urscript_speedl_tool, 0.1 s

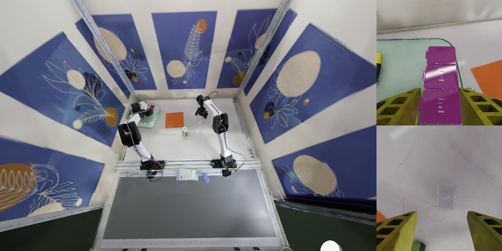R 109 874 608, -6 100 3, 91 7 -42, 61. L -398 818 658, 22 61 76, 97 -7 -23, 41. Camera 942, -2 86 50, 100 2 0

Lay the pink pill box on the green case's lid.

speedl(in_tool([0.003, -0.001, -0.002, -0.01, 0.01, -0.02]), a=5) # right
rq_move(86) # right
speedl(in_tool([0.000, 0.004, 0.001, 0.00, 0.00, 0.00]), a=5) # left
rq_move(255) # left
